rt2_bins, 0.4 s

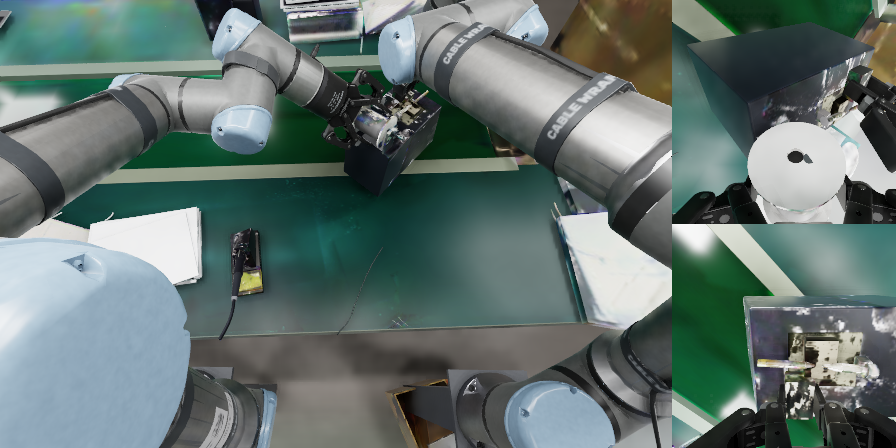R 640 -141 222, 15 17 -97, -76 65 0, 27. L 517 -74 246, 6 -75 -66, 58 -51 63, 68. Camera 56 -1 747, 44 2 -90, 1 -100 -1

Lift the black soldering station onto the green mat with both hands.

0 110 121 128 128 127 98 254 120 134 128 131 131 99 171
